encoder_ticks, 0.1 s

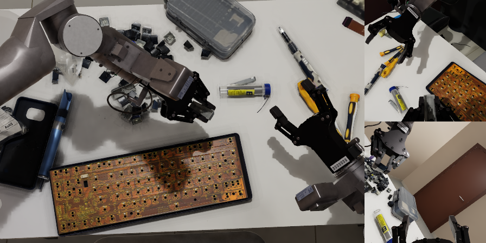R joints -34 35 4 -107 -25 -35 -1, 383 -206 146, 82 57 5, 34 -56 76, 70. L joints -82 27 106 -75 -47 -15 -57, 373 -61 130, -36 -73 -59, -83 54 -17, 16. Camera 100 -12 1084, 26 -1 -97, -4 -100 0
1661,2445,2089,835,1763,1646,2032,70,1118,2355,3258,1192,1508,1877,1394,16

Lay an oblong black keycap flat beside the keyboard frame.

1702,2455,2101,912,1604,1496,1937,70,1196,2381,3226,1200,1442,1792,1420,11
